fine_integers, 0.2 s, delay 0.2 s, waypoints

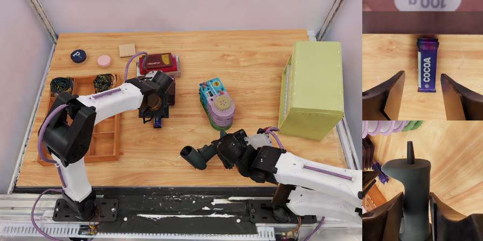R 186 -114 83, 70 16 -70, -58 -44 -68, 35. L 329 102 43, 45 3 -89, 2 -100 -3, 50. Camera -187 -27 936, 48 3 -88, 1 -100 -3
18625,-11397,8253,-21670,12394,-7746,3505,32940,10156,4326,-30267,-262,-7144,4954

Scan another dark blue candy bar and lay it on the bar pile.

18650,-11442,8276,-21639,12426,-7756,0,31878,15143,9326,-30382,-392,-7606,4878
